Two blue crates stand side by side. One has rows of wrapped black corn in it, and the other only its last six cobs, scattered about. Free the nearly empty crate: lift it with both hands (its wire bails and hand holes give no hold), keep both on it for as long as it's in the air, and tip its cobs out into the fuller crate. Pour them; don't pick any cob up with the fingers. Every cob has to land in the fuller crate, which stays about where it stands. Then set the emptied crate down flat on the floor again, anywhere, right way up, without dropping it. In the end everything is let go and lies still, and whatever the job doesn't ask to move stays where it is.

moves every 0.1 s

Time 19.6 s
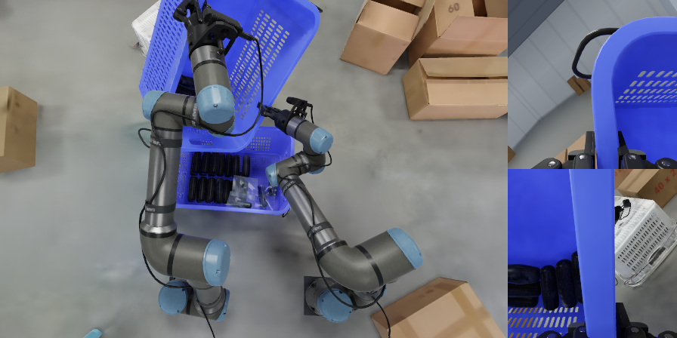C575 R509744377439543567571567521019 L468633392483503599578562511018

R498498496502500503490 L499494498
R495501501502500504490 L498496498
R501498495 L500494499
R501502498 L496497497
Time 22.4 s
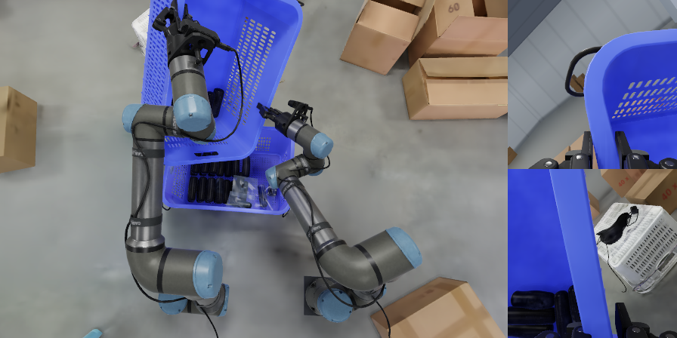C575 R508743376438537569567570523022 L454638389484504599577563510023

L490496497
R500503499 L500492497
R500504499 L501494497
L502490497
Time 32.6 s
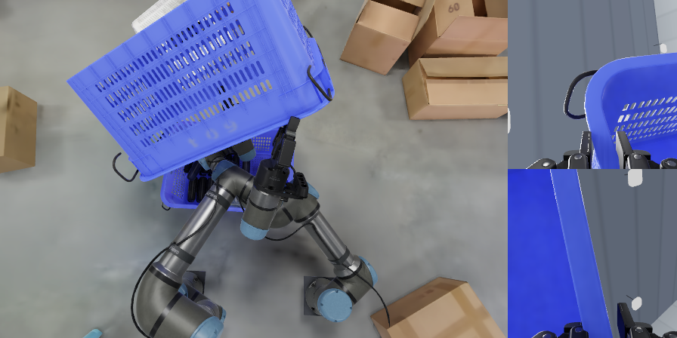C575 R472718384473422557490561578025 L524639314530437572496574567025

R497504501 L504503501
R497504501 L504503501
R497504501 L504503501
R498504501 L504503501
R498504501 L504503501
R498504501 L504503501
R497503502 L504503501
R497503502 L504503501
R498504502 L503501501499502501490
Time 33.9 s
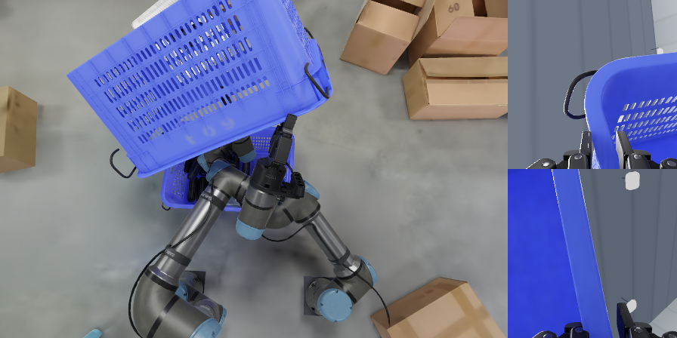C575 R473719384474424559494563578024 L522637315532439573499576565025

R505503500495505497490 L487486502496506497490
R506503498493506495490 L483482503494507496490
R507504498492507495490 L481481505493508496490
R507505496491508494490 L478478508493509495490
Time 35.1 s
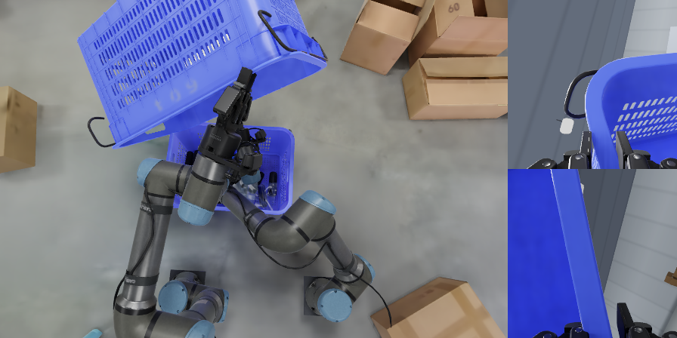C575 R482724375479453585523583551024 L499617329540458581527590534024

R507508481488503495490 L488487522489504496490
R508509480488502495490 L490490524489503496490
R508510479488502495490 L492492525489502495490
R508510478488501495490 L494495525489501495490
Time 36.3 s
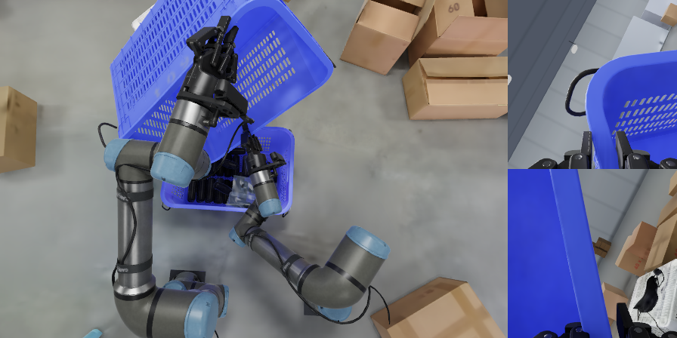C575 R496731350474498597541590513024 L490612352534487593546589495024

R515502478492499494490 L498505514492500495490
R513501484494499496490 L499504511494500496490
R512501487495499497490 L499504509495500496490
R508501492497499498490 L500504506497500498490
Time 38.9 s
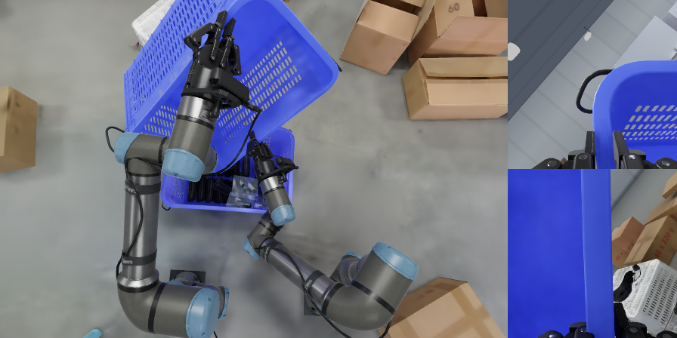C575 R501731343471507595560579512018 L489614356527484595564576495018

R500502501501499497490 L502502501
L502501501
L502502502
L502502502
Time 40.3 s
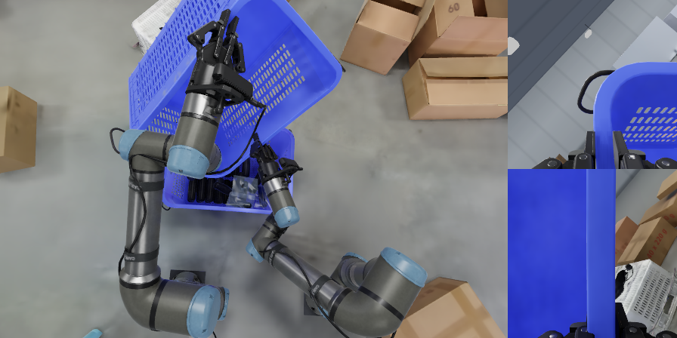C575 R506730340471512595563577510017 L490614358526486595567574492018

R524495482493500496490 L510504511493501496490
R531493479492499494490 L511504512492500494490
R535492478492499494490 L510506512491500493490
R539491478491498492490 L509507511491498492490
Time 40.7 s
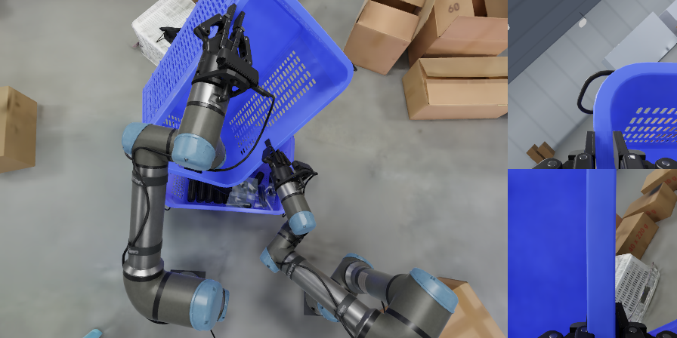C575 R517728333472523593569573502017 L493615362525493597573567486018

R540491478492497492490 L508509510491498492490
R543491479492495492490 L509511509491496492490
R544491479491495492490 L510514509490496492490
R546491479490494492490 L510516508490494492490
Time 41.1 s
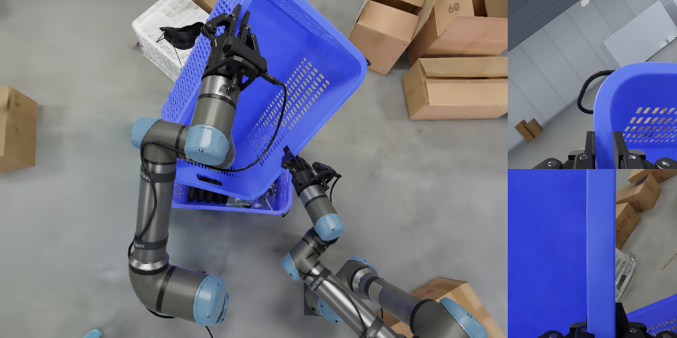C575 R533725325470537588576565499017 L496619365520502598580557483018

R548489479491493492490 L510517506490494492490
R550489480491492492490 L511519504491493492490
R551489481491492491490 L510521502491493491490
R552489482491492491490 L511523499491492491490
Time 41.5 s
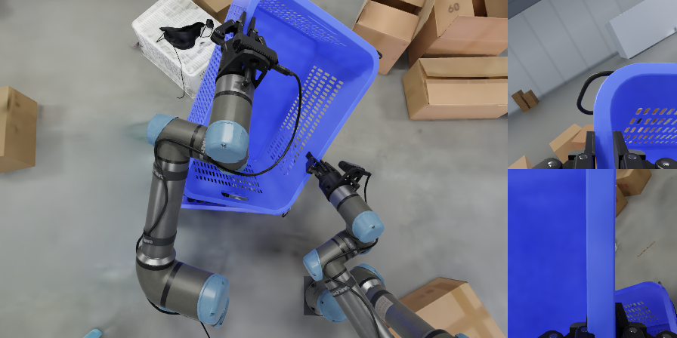C575 R552721318467550580583556499017 L499625366511512599587546484018

R553490483491492491490 L512525498490492491490
R554489484491493491490 L515526496490493491490
R556488485492493490490 L517528496491493490490
R558489486492493490490 L520530495491494490490
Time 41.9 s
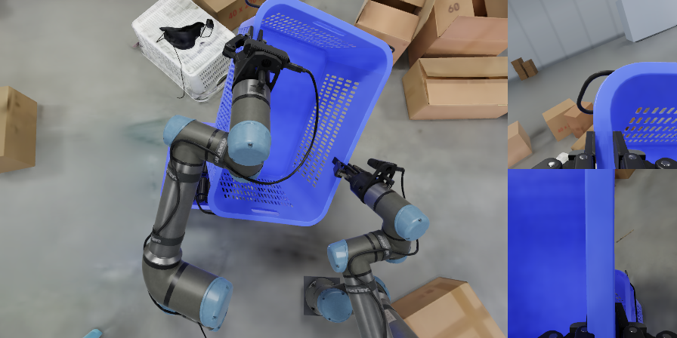C575 R572717313467563571589546501017 L503634364504522597594533489018

R558490488492493490490 L523532496491494491490
R558490490492494491490 L526534497491495491490
R559490491492495490490 L528534497492495490490
R560491492492495490490 L532537498492496490490
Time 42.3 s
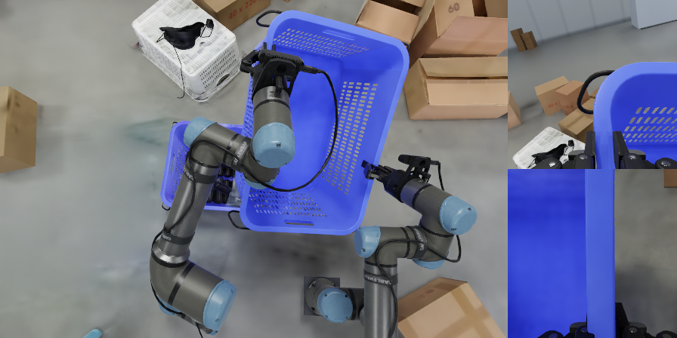C575 R594713309471573562594534504017 L512645362500531595598520493018

R561492493492496490490 L534541499492497490490
R561495495492496490490 L537545500492497490490
R562496496493497490490 L539549501492497489490
R560500498493497490490 L541552503492498490490
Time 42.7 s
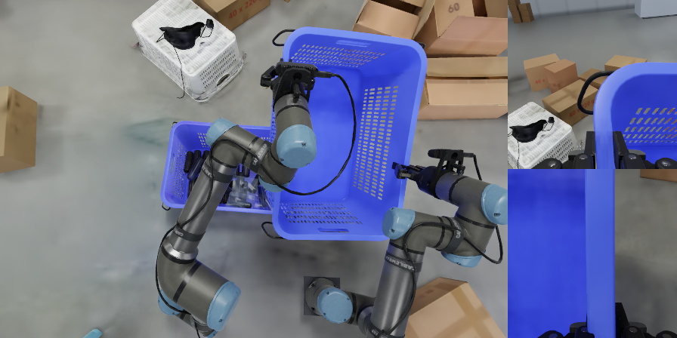C575 R617711307479582553598521505017 L524660362501540592600506496018

R558503499493498490490 L542554504492499490490
R552507501493498491490 L541555506492500491490
R550509502493499492490 L541555506492500491490
R546514503494499493490 L540555507493500493490
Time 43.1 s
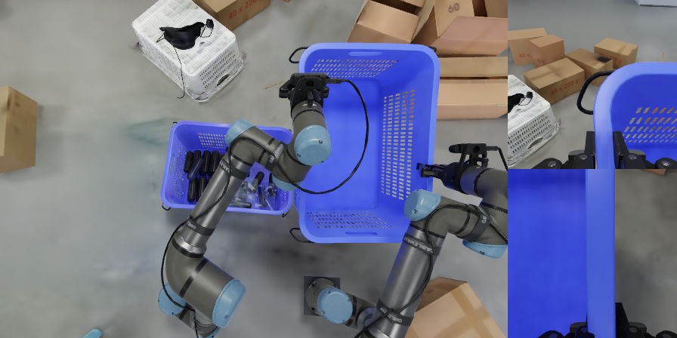C575 R637714307488588545599510505017 L538679364505548588600494497018

R544516504494499494490 L541555507493500494490
R540521504494499495490 L540556508493500495490
R538523505494499496490 L539556508493500495490
R534528506494500496490 L537558508494501496490
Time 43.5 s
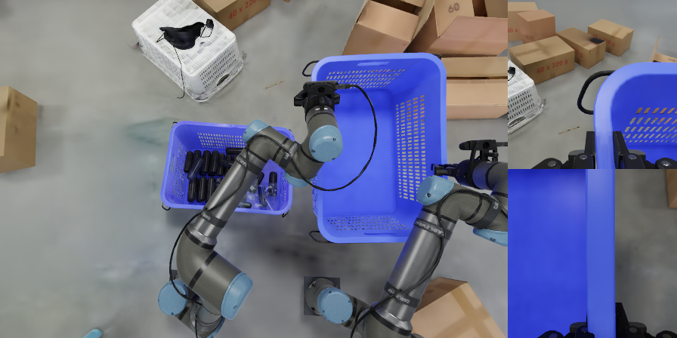C575 R652721308494592538600504505017 L551698368508554584599487499018

R532531507494500497490 L536558509494501497490
R530536508495500498490 L534559510494502498490
R528540508496500499490 L534559510495501498490
R525545509497501499490 L531559510496502499490
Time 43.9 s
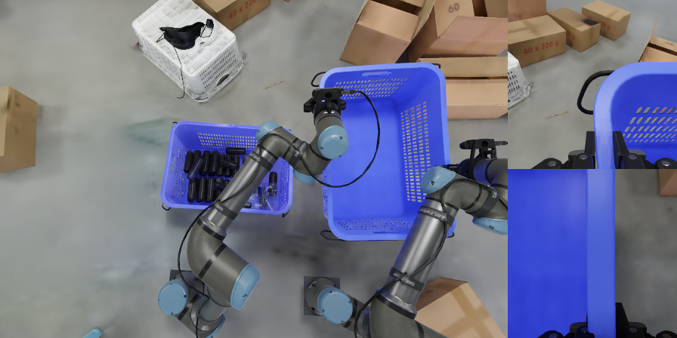C575 R663734311498594533600501505017 L562718372510559580599484499018

R523548509496501500490 L530561511496502499490
R519552510497501501490 L527562512496502500490
R517555510 L526562512497502500490
R513558510499501501490 L522563512
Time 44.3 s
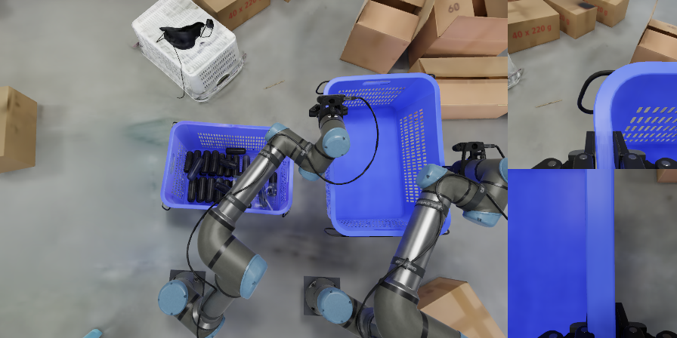C575 R670753314498595530600501503017 L570739377512561578599484498018

R511559510 L520564512498502500490
R508560509499502501490 L517565511498502501490
R507561508 L516565510499503501490
R504561508 L513565509
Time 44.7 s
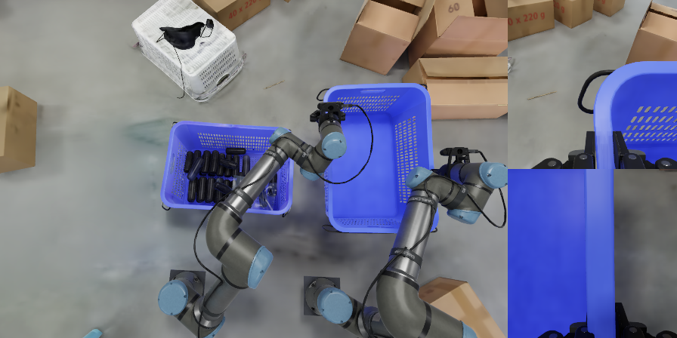C575 R674774317499596529600501501018 L575761382513562577599484496018

R503561507499501500490 L511565508
R501555506 L508559505
R500551504 L506554503499502500490
R498540504 L505543501
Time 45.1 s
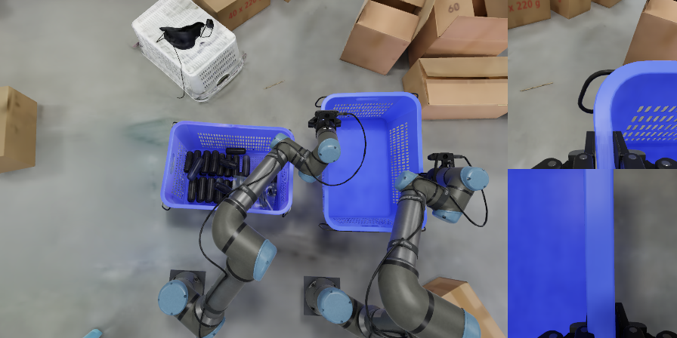C575 R675793318499596528600501499018 L577780384514562577599484495018

R498533503 L504537500
R498522502 L503525499
R497516502 L503519498
R497507502 L503511499
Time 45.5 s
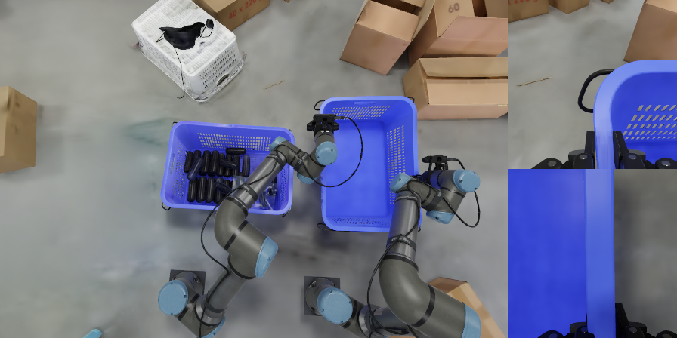C575 R675801318500596528600501499018 L577787385514562577599484495018

R497504502 L503508499
R497502502 L503505498
R498502502 L503504498
R498502502 L503504498
R498502502 L503504498
R498501502 L503504498
R498501502 L503504498
R498503501 L503506498
R498505501499500501490 L503508498498500500490
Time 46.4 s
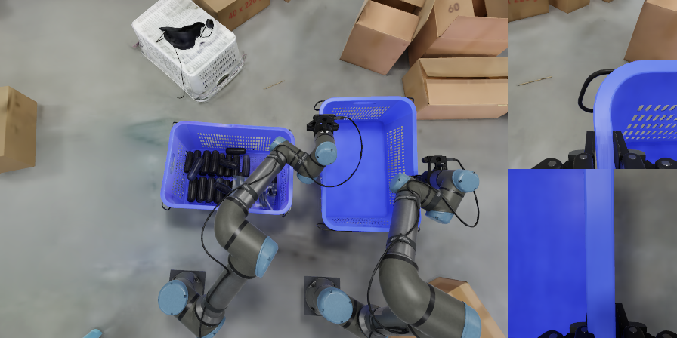C575 R675802318499596528600501499018 L577788385514562577599484495018

R498510501498500503490 L504514498496500501490
R498514500496500504490 L504520499494500503490
R499518500495499504490 L505525499494501504490
R500521499494499504490 L505528499493501504490
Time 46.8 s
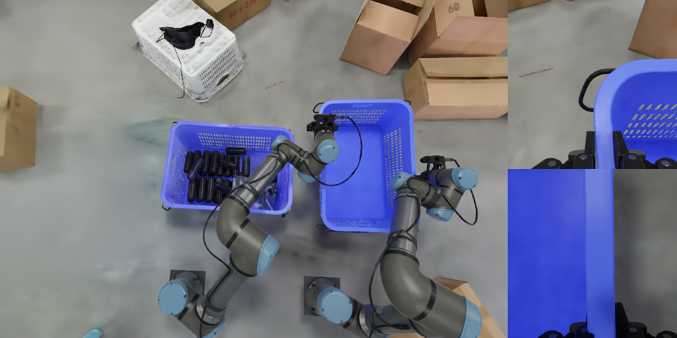C575 R675807318496597523600504499018 L577794385511567573599488496018

R500524499493499504490 L505530499493501504490
R500524499493500504490 L505531499492501503490
R499525499494500504490 L504531499493500503490
R499524499494500504490 L504531499493500503490
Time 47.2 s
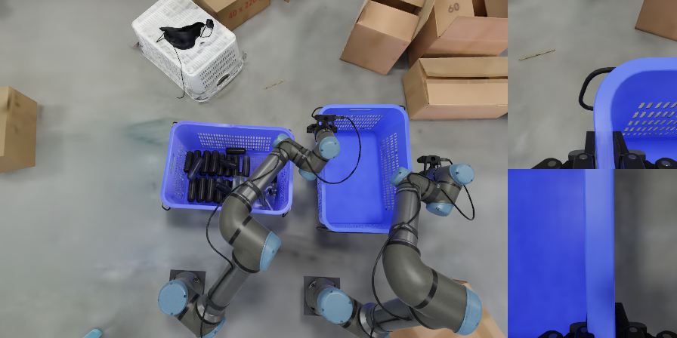C575 R676815317492599515600509499018 L578804385509574567600491497018

R499521499495500504490 L503526499495500503490
R499518499496500503490 L503523498496501503490
R500513500 L503517498497501502490
R500510500498500501490 L503514498
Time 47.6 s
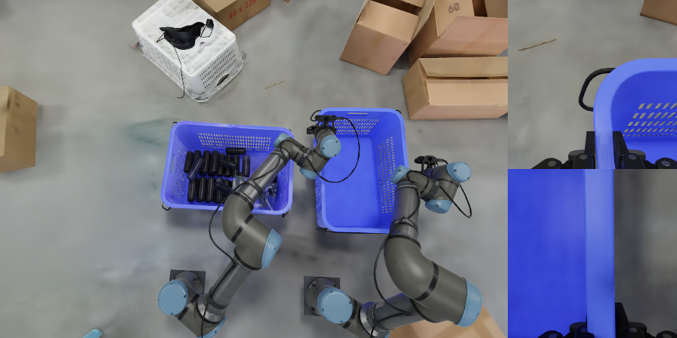C575 R676820317489599510599511498018 L579810385507577564600494497018

R499505500 L502510497
R499503500 L502507497
R499502500 L501505498
R499502501 L502504498
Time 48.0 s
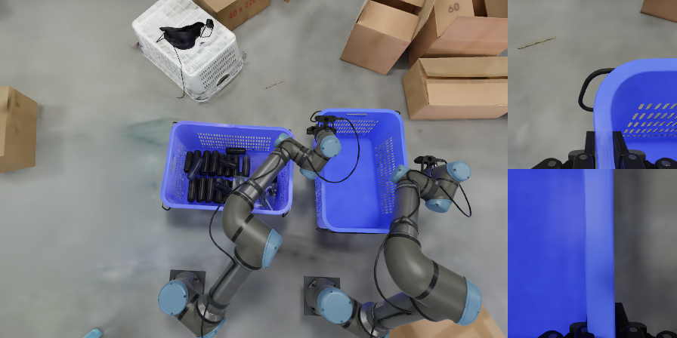C575 R676821317489599509599511498018 L579811385507577564600494497018

R499501501 L502504498
R499501501 L502504498
L502504498
L502504498
R499502500 L502505498
R499503500 L502506498
R499504500 L502507498
R499505500 L502508498
R498505500 L502508498
R498505500 L501508498
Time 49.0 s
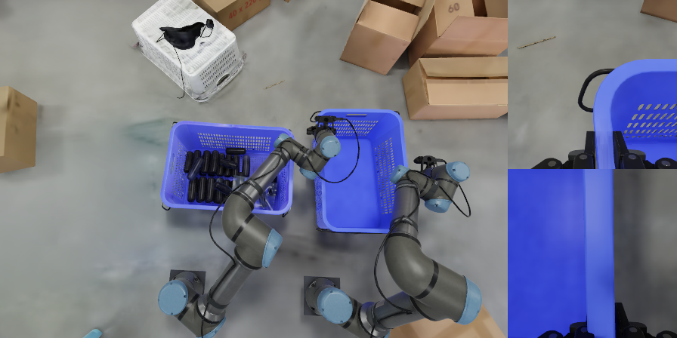C575 R676822317489599510599511498018 L579811385507577564600494497018

R498505500 L501508498
R498505500 L501509498
R498505500 L502508498
R498505500 L502509498
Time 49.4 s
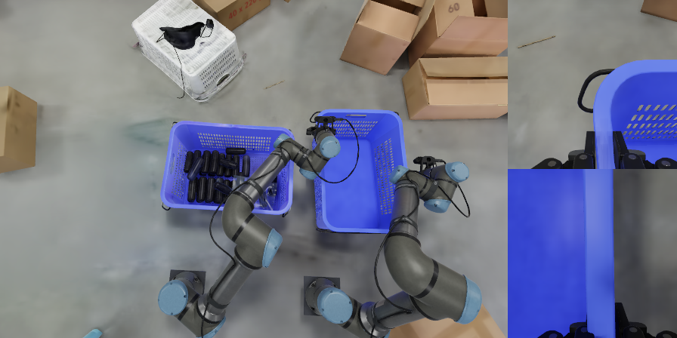C575 R676823317489599510599511498018 L579812385507577564600494497018

R498505500 L501509498
R499505500 L501508498
R498505500 L501508498
R500500500 L500500500500500500490
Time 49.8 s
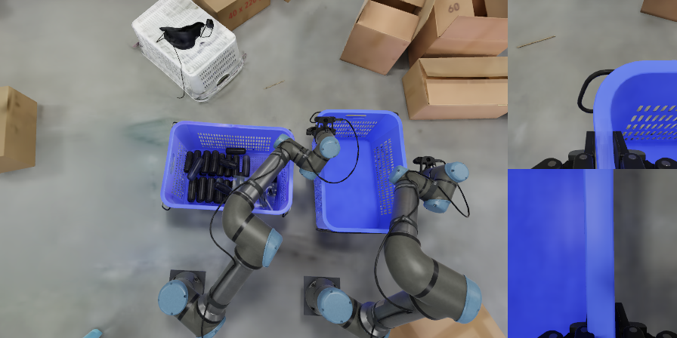C575 R676823317489599510599511498018 L579813385507577564600494497018

hold
R500499499
hold
hold
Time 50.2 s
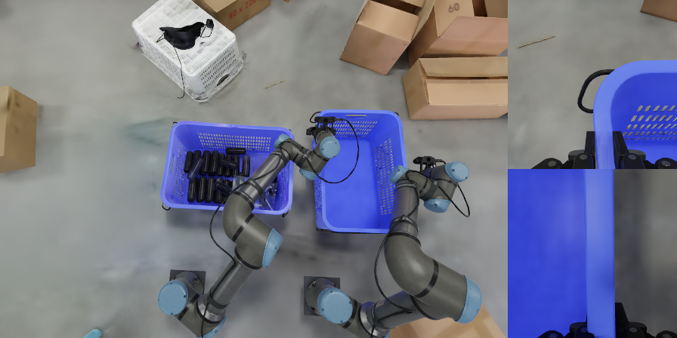C575 R676823317489599509599511498018 L579813385507577564600494497018

R500500499500500500526 L500500500500500500526
R500500499500500500526 L500500500500500500526
R500499499500500500535 L500499500500500500534
R500499499500500500527 L500499500500500500526
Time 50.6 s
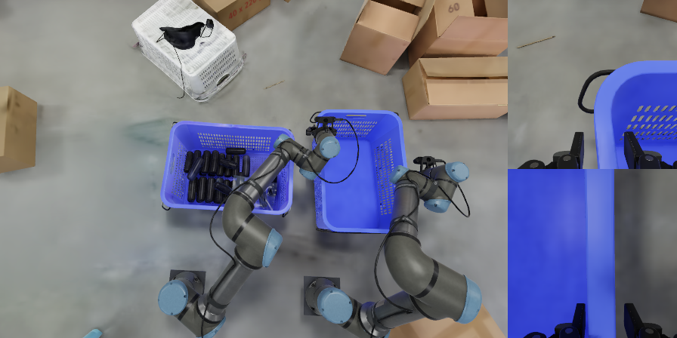C575 R676823317489599509599511498043 L579813385507576564600494497044

R500493499500500500515 L500493500500500500514
R500487500 L500488500
R500471499 L500471498
R500459498 L500460497
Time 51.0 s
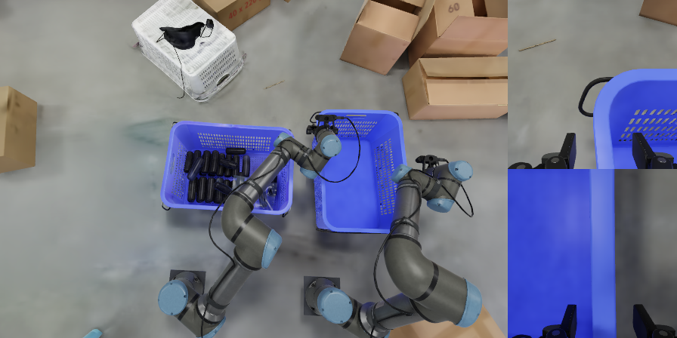C575 R676817316489599509599512498052 L579806385507577564600494497052

R499444492500500500518 L500444491500500500517
R499437486500500500518 L499438486500500500517
R499441480500500500535 L499442479500500500534
R499451477501500499523 L499451477500500500521
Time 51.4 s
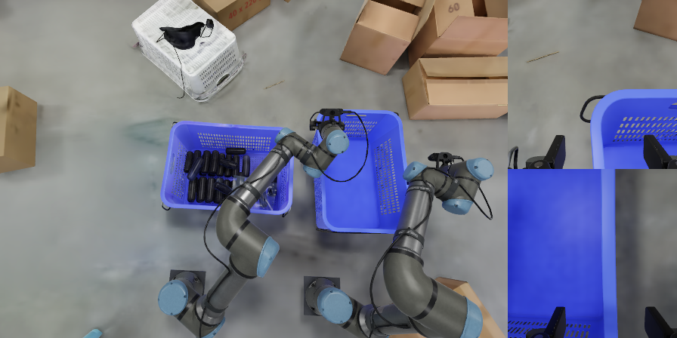C575 R676796311489599509599512498075 L579785380507576564600494496076

R499469482500500499517 L499469481500500500517
R499479487500500500507 L499480487500500500505
R500492495 L499493494
R500496498 L500498497
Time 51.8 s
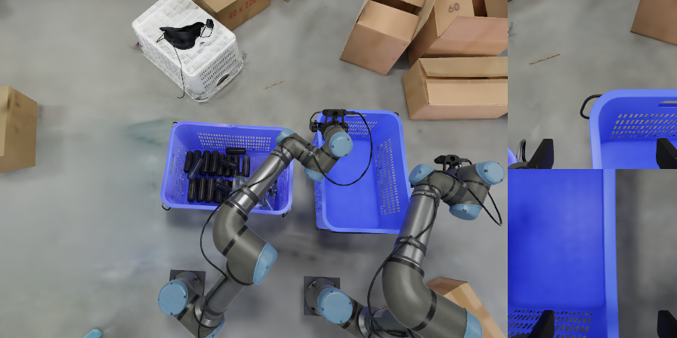C575 R675788307489599509599512498087 L579777375507576564600493496087

hold
hold
hold
hold
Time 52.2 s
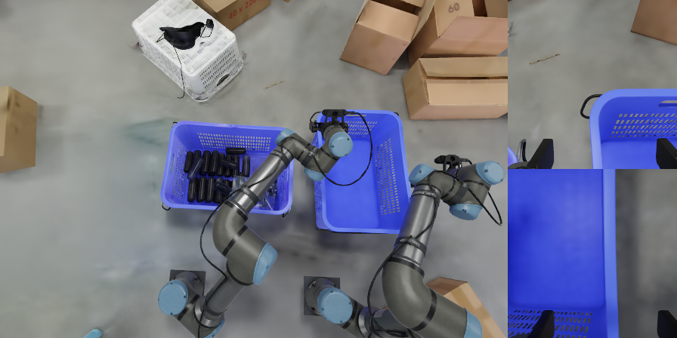C575 R675788307489599509599512498087 L579778375507576564600493496087

hold
hold
hold
hold
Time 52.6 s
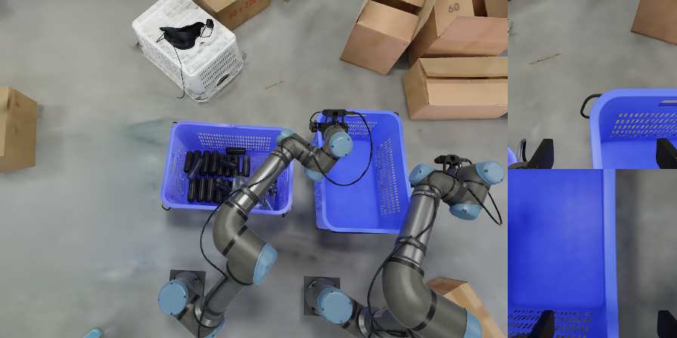C575 R675788307489599509599512498087 L579778375507576564600493496087

hold
hold
hold
hold
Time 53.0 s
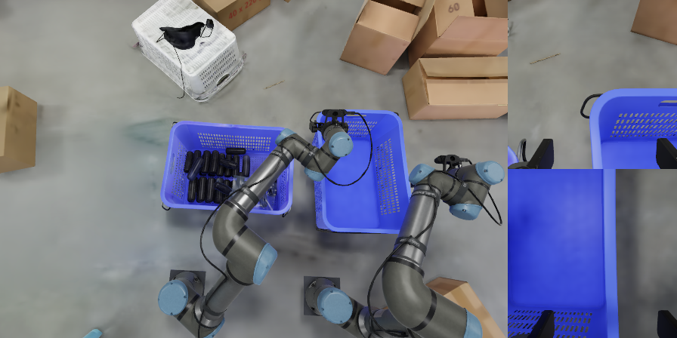C575 R675788307489599509599512498087 L579778375507576564600493496087

done
